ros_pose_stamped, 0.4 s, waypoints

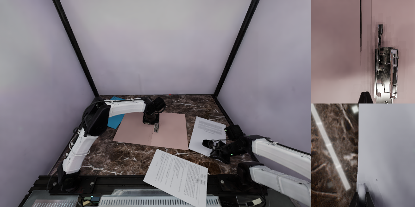R 137 -317 15, 17 43 -89, 91 -42 -2, 8. L 353 32 52, 33 -3 -94, -12 -99 -1, 0. Camera -165 3 675, 76 0 -65, 0 -100 -1
right_pose: {position: {x: 0.1374, y: -0.3165, z: 0.0152}, orientation: {x: -0.819, y: -0.522, z: -0.193, w: 0.138}}
right_gripper: {position: 0.0082}
left_pose: {position: {x: 0.3531, y: 0.0321, z: 0.0518}, orientation: {x: 0.984, y: -0.059, z: 0.166, w: 0.007}}
left_gripper: {position: 0.0000}

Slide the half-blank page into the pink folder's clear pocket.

right_pose: {position: {x: 0.1346, y: -0.3175, z: 0.0151}, orientation: {x: -0.823, y: -0.518, z: -0.186, w: 0.136}}
right_gripper: {position: 0.0000}
left_pose: {position: {x: 0.3529, y: 0.0322, z: 0.0518}, orientation: {x: 0.984, y: -0.059, z: 0.165, w: 0.007}}
